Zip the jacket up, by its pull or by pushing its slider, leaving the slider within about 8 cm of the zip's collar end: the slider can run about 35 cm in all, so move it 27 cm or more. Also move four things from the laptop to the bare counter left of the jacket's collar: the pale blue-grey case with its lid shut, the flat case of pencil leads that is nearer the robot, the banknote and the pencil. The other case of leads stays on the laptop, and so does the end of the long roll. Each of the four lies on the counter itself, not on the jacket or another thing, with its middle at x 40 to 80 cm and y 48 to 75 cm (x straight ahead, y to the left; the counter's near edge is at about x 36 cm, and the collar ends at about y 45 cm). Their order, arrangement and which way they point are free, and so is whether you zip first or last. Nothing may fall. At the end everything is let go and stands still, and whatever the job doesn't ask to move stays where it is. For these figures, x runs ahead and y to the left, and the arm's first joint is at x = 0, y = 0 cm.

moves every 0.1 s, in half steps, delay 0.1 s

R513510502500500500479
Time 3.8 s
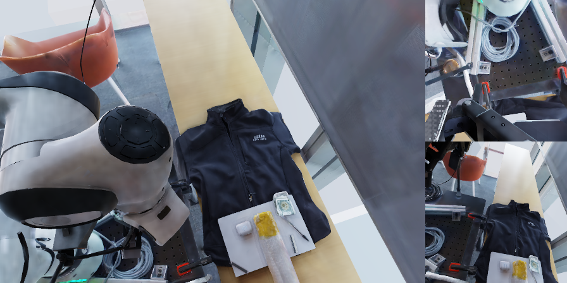C565 R457643270473596488486508599087e360560249

R525520503501498498479
R562546510502496496481
R591570513503496495491
R621594516503492495500
R640610513503490495500
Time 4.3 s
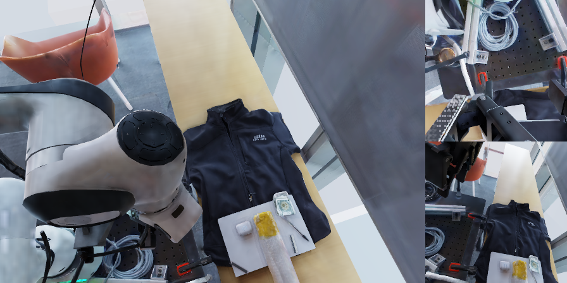C565 R467650272478597490486507599066e370556251

R651618512505486494500
R660618512506484492500
R665618512506484492500
R667618513505484489500
R662624513505482489500
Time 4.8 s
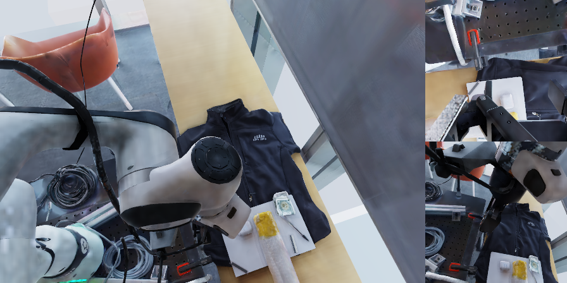C565 R493672276487599493479504598066e399550257

R658632513507482490500
R642642510507482490500
R631648509507484490500
R607648509508486493500
R589644509508488493500
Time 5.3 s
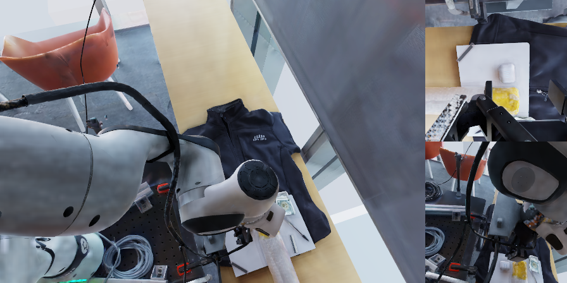C565 R515694279495600496471503596066e427554264

R568630506507490494500
R553616505507492494500
R539594505506492496500
R531578506504494495500
R526554506504496495500
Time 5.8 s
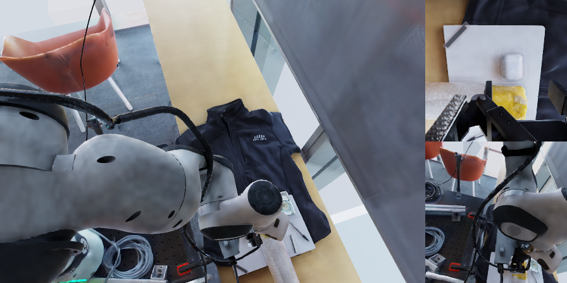C565 R523717280498600498466501594066e448564268

R522538506504496495500
R518520504
R514508502
R513500502
R511498501
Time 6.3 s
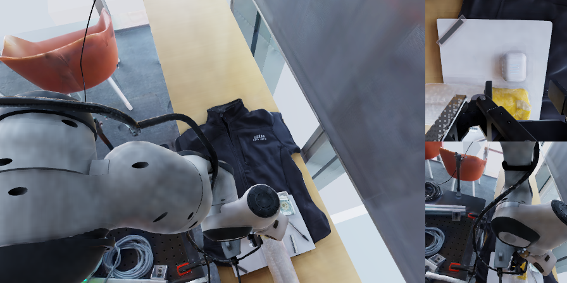C565 R525723280499600498465501594066e453569268

R510498502
R508498502
R506500501
R504500500
hold
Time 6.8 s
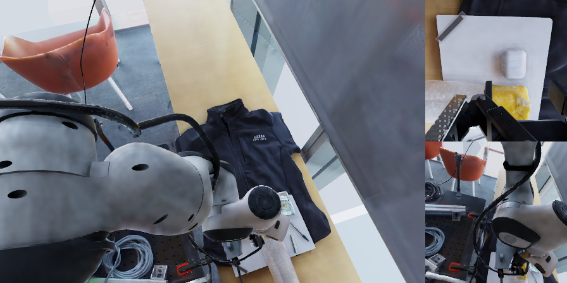C565 R526723280500600500464500593066e453569268

hold
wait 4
R499512502499500506500
R497526501498500510500
R494556504494500522500
R489580504491502533500
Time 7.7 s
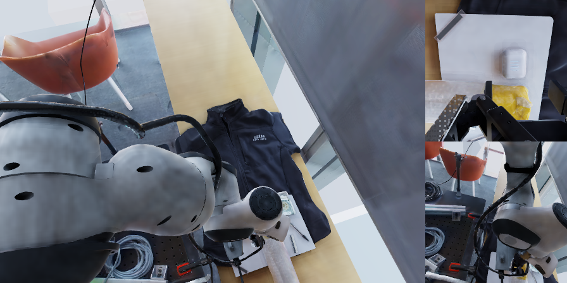C565 R526725281499600500464500593066e455571268

R494592504493502530500
R500598504494502522500
R501588503494502513500
R499576502496502509500
R501556503495502506500
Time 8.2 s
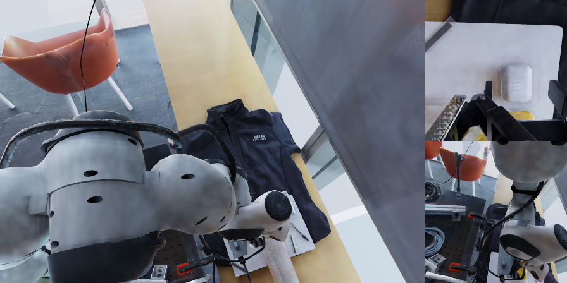C565 R525740281486599498464497593066e465582270

R504542502
R505528503
R504522502
R504516502
R502512501
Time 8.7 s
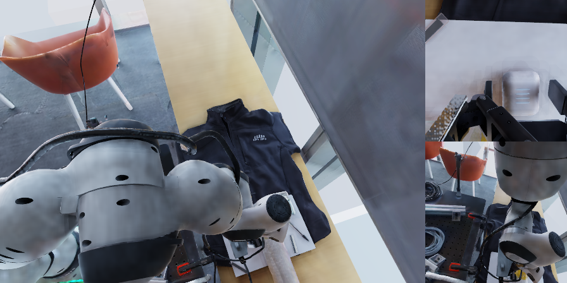C565 R525748281483599497464496593066e469588271

R502506501
hold
hold
hold
hold
hold
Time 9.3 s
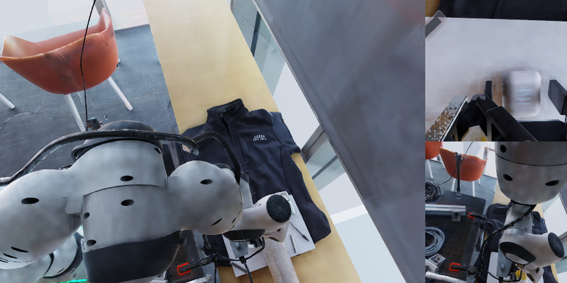C565 R525749281483599497464496593066e470589271

hold
R501500494
R501500494498500499460
R501500494498500499460
R502500496500500500460
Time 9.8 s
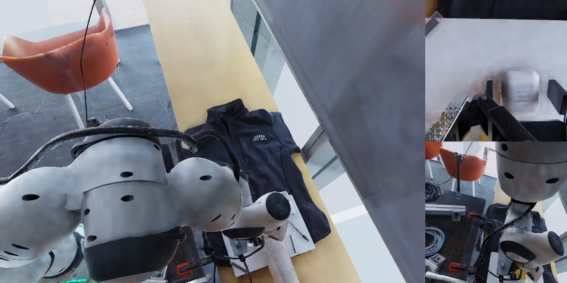C565 R525749282484599496465498594059e470589272

R501500498500498500460
R500500500500498500460
R500500500500500500460
R500500500500500500460
R494486499500500500460
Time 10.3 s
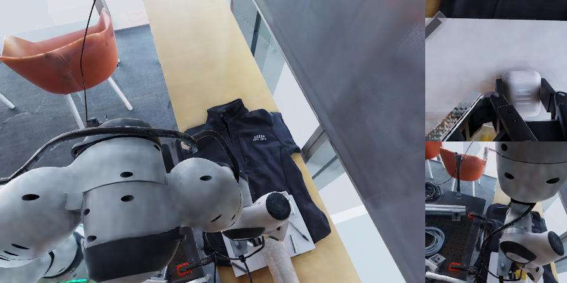C565 R525749281484599496464498593043e469589272

R490470498
R473434505500506500490
R456398514500510500490
R427384556502522501490
R403382596501532503490
R388408637503544504490
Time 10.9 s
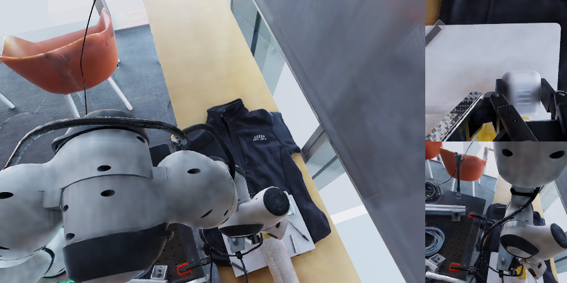C565 R522739286486599497472499596043e464582274

R384436660502552505490
R388460666502558505490
R398474664502564505490
R406482659503568504490
R414484656502572501490
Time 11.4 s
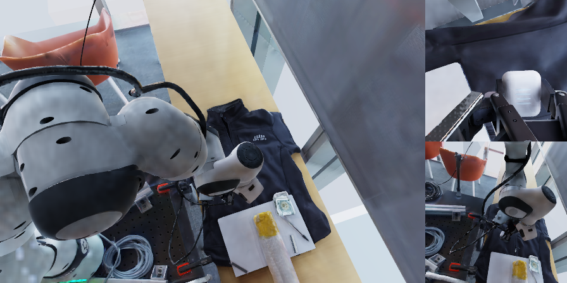C565 R506733315484599502503499600043e454575284

R417484655502574501490
R419484656502576501490
R420486659502576501490
R423488663502576501490
R426492664502574501490
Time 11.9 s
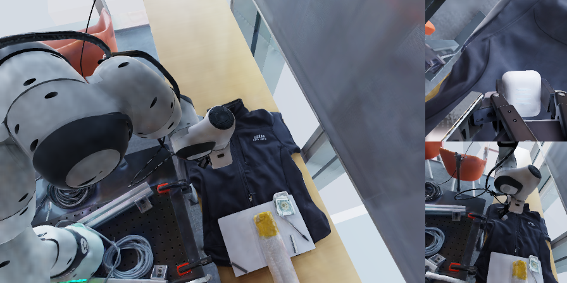C565 R491731346487599509547499588043e445575297

R431498664502574501490
R435504664502572501490
R438508663502570501490
R439510666501564503490
R439510666501560503490
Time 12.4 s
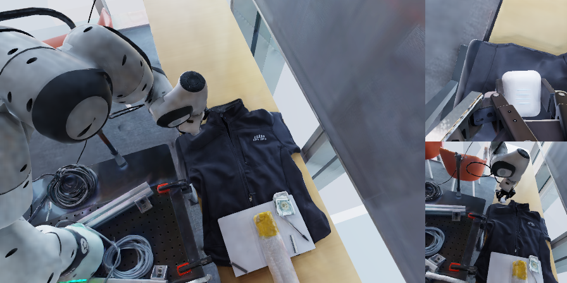C565 R476730377493599514581498559043e434578311

R442530659501554503490
R444550650500548504490
R458576615498534504490
R472594586497524505490
R489596550497514505490
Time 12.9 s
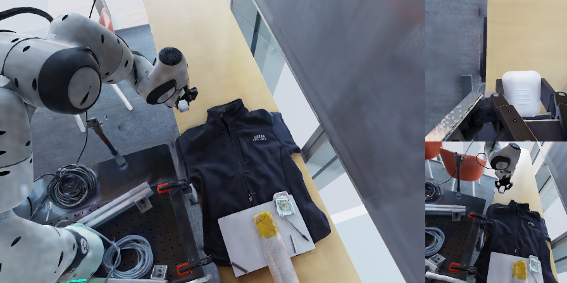C565 R464735404499599517594496534043e424589324

R499586530497510505490
R505566518500506504490
R504548515500504504490
R500532513502504505490
R501524512503504504490
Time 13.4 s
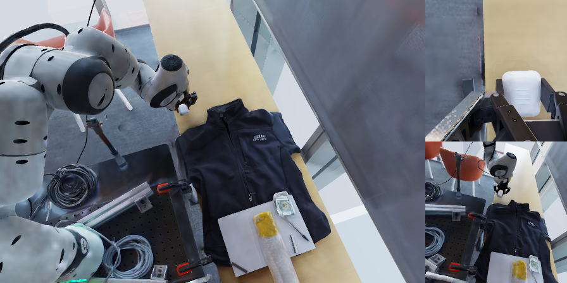C565 R463749408499599515595497530043e423602331

R499518511503504504490
R498514508503504504490
R498512508503504504490
R499510506503504504490
R497508505505504504490
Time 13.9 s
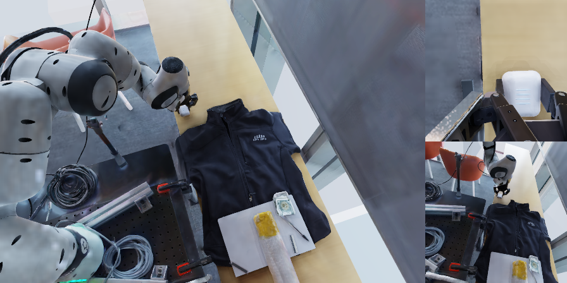C565 R464752408499599514595496530043e424605332

R497506505504502506490
R497504505502502505490
R495502506502502505490
R495500506502502505490
R494500504502502505490
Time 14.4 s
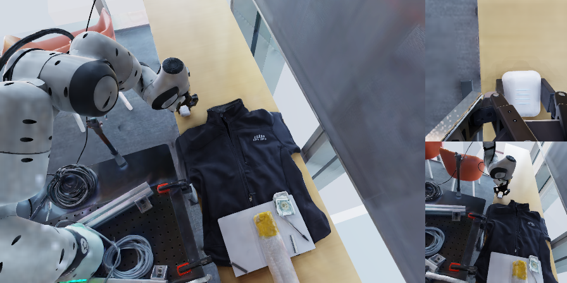C565 R464753409499599515595496530043e424606332

R494502504
R495502502
R496500500
hold
hold
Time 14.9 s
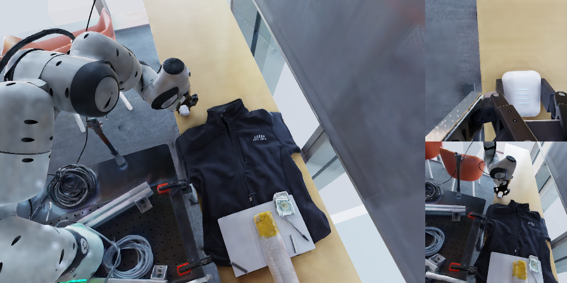C565 R464753409498599516596497528043e424606332

hold
hold
hold
hold
R498500499500500500516
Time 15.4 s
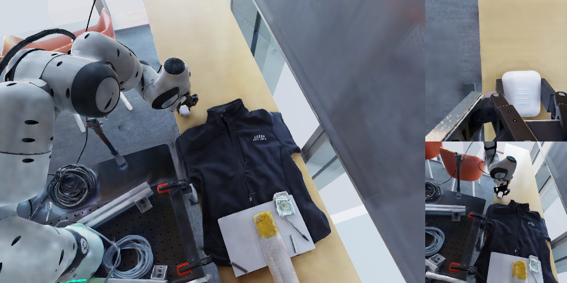C565 R464753409497599516596498529043e424606332

R498498499500500500516
R498488499500500500516
R498478499500500500511
R500448496
R501420494500504500500
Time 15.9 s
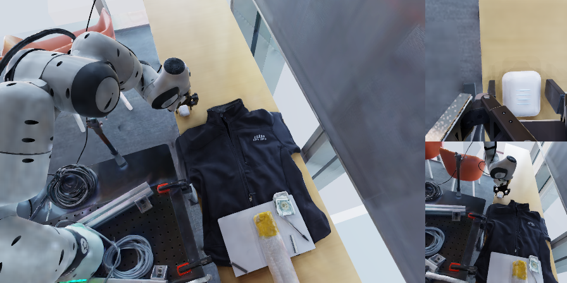C565 R464753409497599516596498529059e424605331

R510388465498514499500
R519368432496522500500
R530382381494534499500
R535404342493544501500
R539438315493552501500
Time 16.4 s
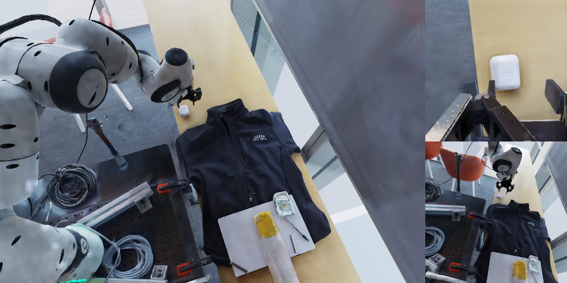C565 R469736402498599516598499518059e424592326

R544462304492558498500
R549476304495562497500
R551480309495564497500
R551478314495568497500
R554474317495570497500
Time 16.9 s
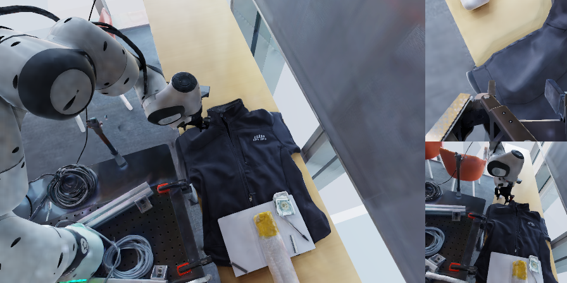C565 R478734372500599512599501487059e426581317

R556472321495574497500
R556472323497574496500
R557474325497576496500
R557474325496576498500
R557474325496576498500
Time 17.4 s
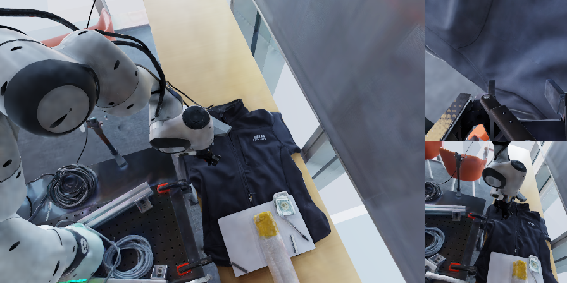C565 R489734339502600507585502447059e432576310

R557474328498576499500
R557476330498576499500
R557476330497574501500
R556478332499572502500
R554478335501570503500
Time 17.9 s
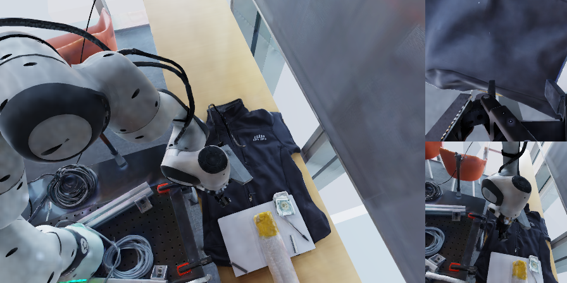C565 R502733303503600502550500414059e440574301

R554480335501568503500
R556482336501566503500
R555486342501560503500
R558490350501554503500
R556494367499544502500
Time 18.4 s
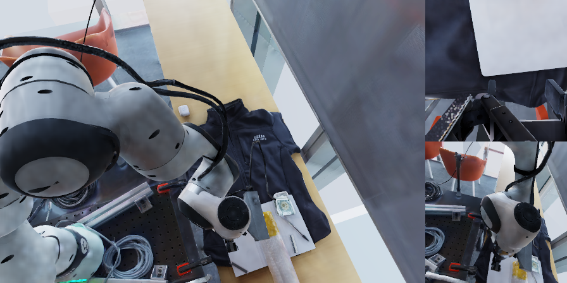C565 R511731273501600503516503401059e448574292

R555498380497538501500
R547500401496530500500
R540502415496526500500
R532502438496520500500
R525500452496516500500
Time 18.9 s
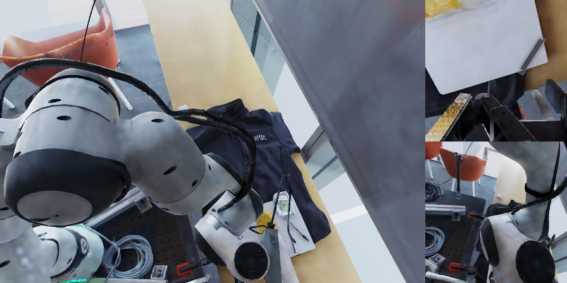C565 R518731256500600504501504400059e454576286

R520498467496512500500
R515498478496508500500
R510496483496508500500
R510496485496506500500
R508496484494506499500
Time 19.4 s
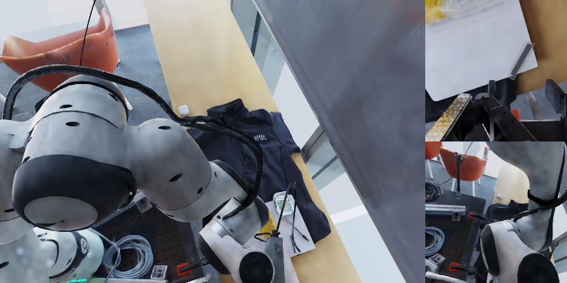C565 R520731253500600504498504400059e456577285

R508494484494506499500
R507496486496506500500
R505496489
R503498495
hold
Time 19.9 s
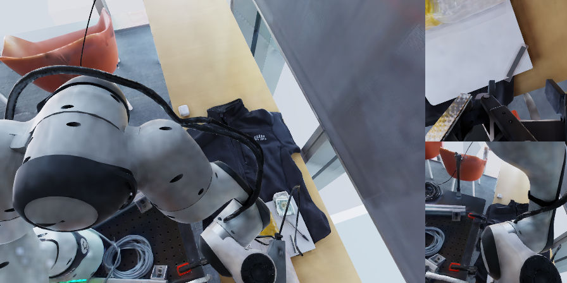C565 R521731251500600503495503400059e456577285

hold
hold
hold
hold
hold
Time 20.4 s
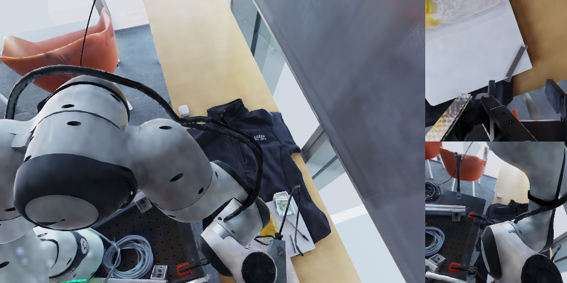C565 R521731251500600502495502400059e456578286

hold
hold
R500512500500512500469
R501524498500522500469
R503540499500544500471
R506554501500562500481
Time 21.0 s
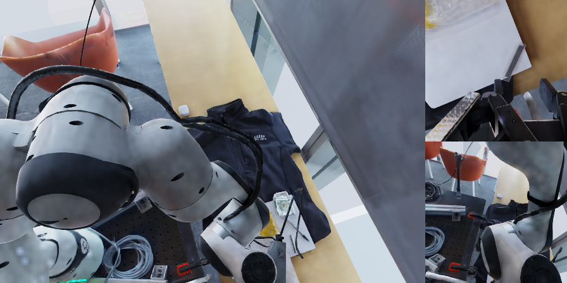C565 R520732251500600502486502401037e458580287

R509566504501564498490
R511574505501560498500
R512570503501540498500e535568530
R513564500501524498500e530564525
R513552500501512498500
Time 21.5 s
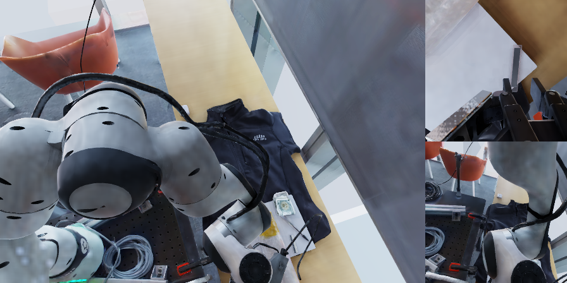C565 R520743251500600501455501410027e462587290

R510542502503506499500
R508532506
R506526510
R506520512505502498500e505522513
R506518512505502498500e504520515
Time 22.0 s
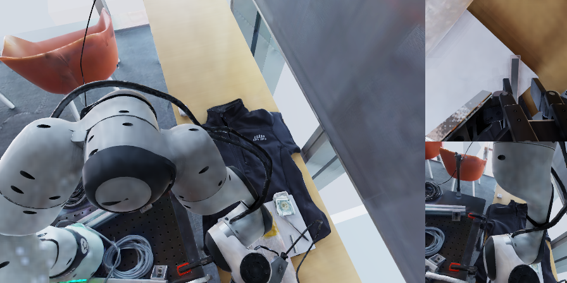C565 R521748250499600500453499412027e464594293

R505516509
R504514506
R502512505
R503512504505498498500
R503508504505498498500
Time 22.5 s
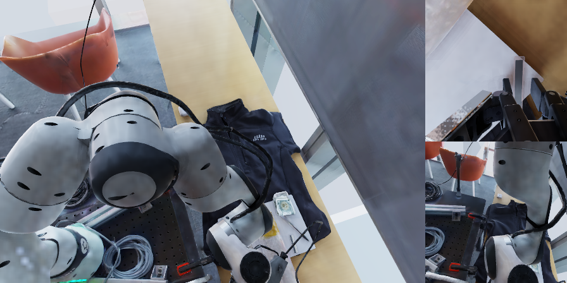C565 R521750250499600500452499412027e465596295

R504506506505498498500e500510509
R504506506505498498500e500510509
R502504505505496498500
R502506505504496497500
R501504503
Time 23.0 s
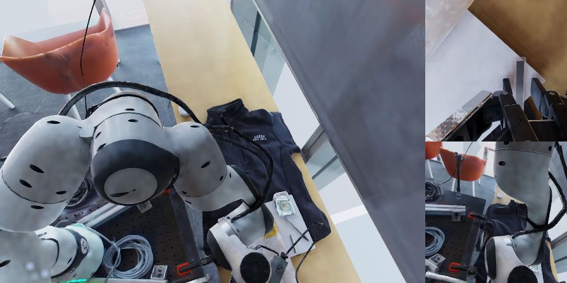C565 R521750251500600501452500412027e465597296

R501504503
R499504502
R499504502
R499504502
R499504502
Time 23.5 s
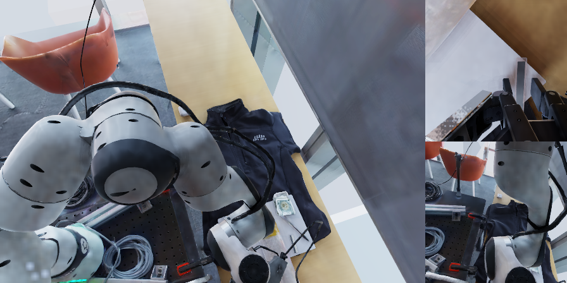C565 R522750251501600502453502412027e465597296

R499504502
R499504502
R499504502
R499504502
R499504502500500500472
R502504501500500500472
R500504500500500500474
R495504491499500502484
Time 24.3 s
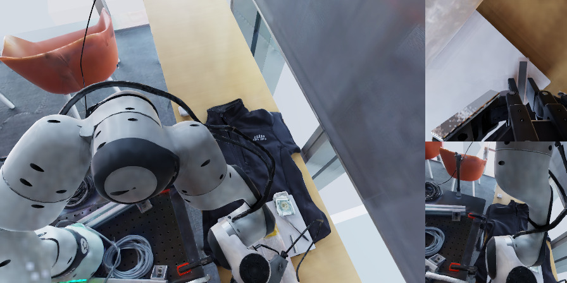C565 R522750252501600502453502412013e464597296

R495504491499500502490
R495504491499500502490
R495504491499500502490
R495504491
R495504491
R495504491
R495504491
R494504493
R494504493
R494504493
R494504493
R494488493
R494472493
R491432505499494502490
R488394516499488502490
R473376571500476500490
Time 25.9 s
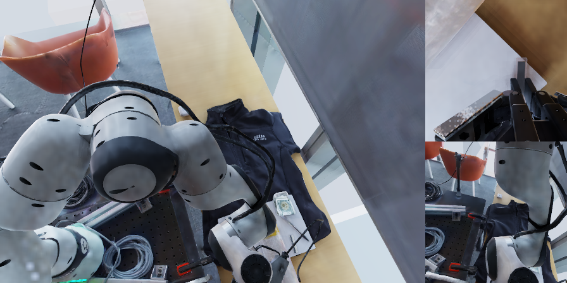C565 R523748250500600501456501410010e463596297

R457372623503466499490e385380532
R438400668504456500490e380392538
R425430686504448502490
R421456684503438504490
R425468671502432501490
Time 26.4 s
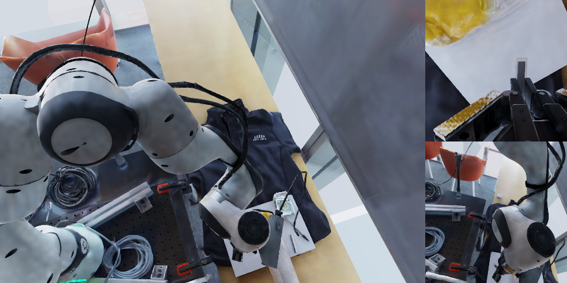C565 R518734275500600501481501402010e448585306

R435472664501426498490
R441472662502422496490
R445470662502418496490
R448470666503414495490
R454470666503414495490
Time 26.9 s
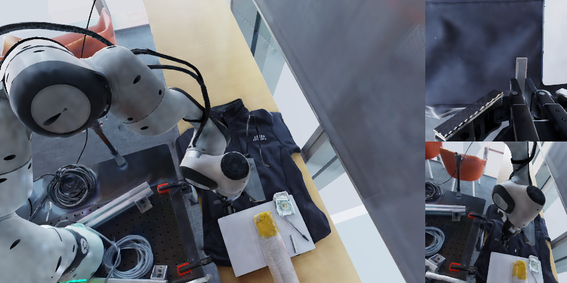C565 R505735310497600499534501406010e434582314

R459470666504414495490
R462470668504414495490
R463472666504412495490
R464474669504412495490
R463478671504412495490
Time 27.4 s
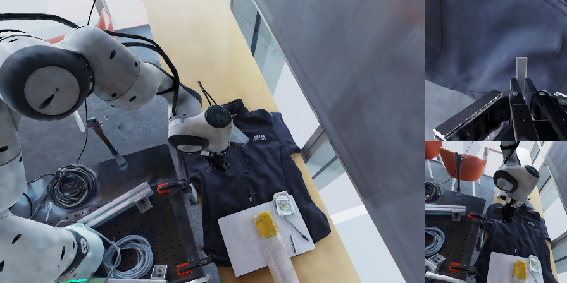C565 R496733342498600499579501438010e425582319

R462482673502414496490
R461488674501416498490
R463490675501420498490
R465492676501424498490
R467494677501428498490
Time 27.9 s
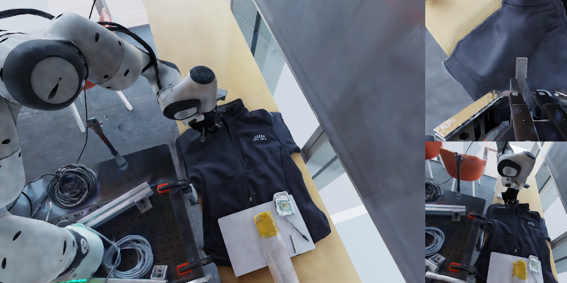C565 R487732375499600500599501486010e420587324

R469494678499432497490
R471514672500440496490
R474534667500446496490
R484560632500462496490
R494580601499474497490
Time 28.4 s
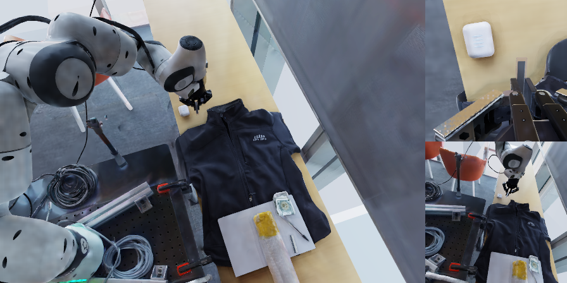C565 R479734402499600500598501520010e418598330

R505580564499484497490
R513570542501490498490
R517548530
R517528526
R515510525
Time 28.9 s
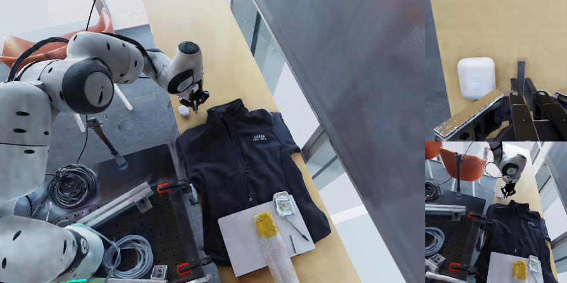C565 R477751410500600498596501529010e420614335

R511502523
R508496521
R507494519
R506496516
R504498515
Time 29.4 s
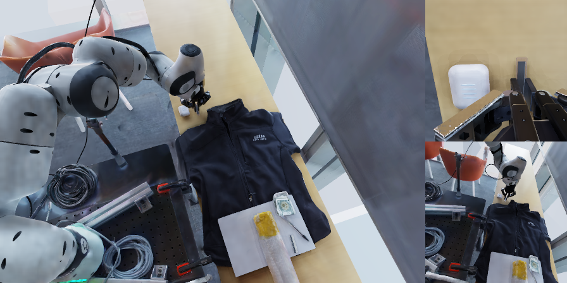C565 R478754411500600499596501529010e421618336

R505498513
R503498512
R503498512
R503498512
R503498512
R504498511
R504498506
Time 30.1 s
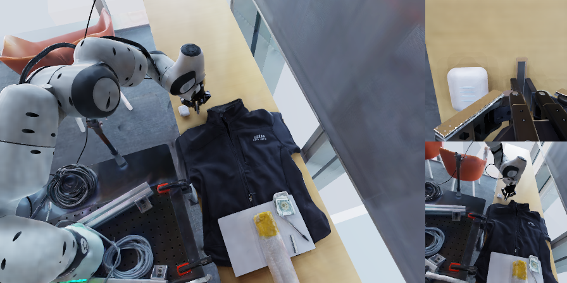C565 R478754412499600499596501529010e421619336

R502498505
R503498504
R503498504
hold
hold
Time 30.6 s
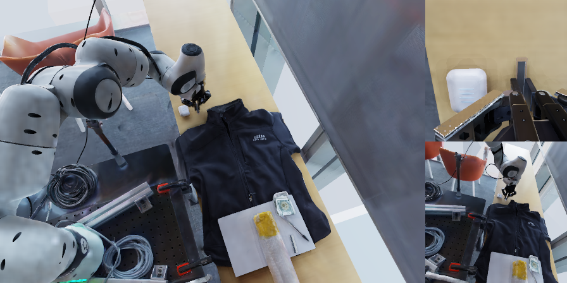C565 R478754412499600500595501530010e422619336

R502498501501502498517
R502496501501502498517
R502486501501502498517
R503474499501502498509
R504442497
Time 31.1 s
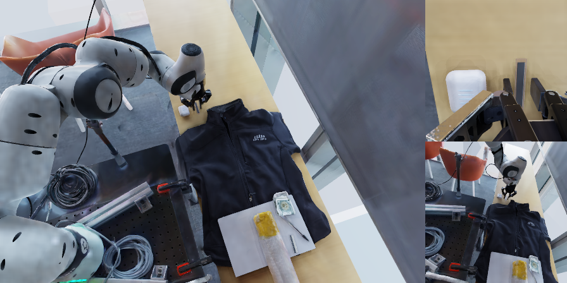C565 R478754413500600500595500530027e422618335

R503410495
R516368472
R526338446
R549352397496504505500
R563378357494504508500
